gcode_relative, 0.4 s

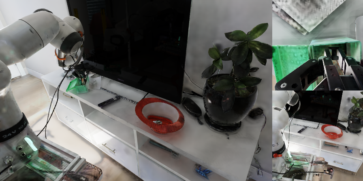R 658 337 46, 15 8 -99, 46 -89 0, 18. Camera -173 -640 685, 72 44 -54, 48 -88 -8

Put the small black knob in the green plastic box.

G91 G1 X-0.2 Y-0.8 Z0.3 A0.0 B0.1 C-0.1 S30.6
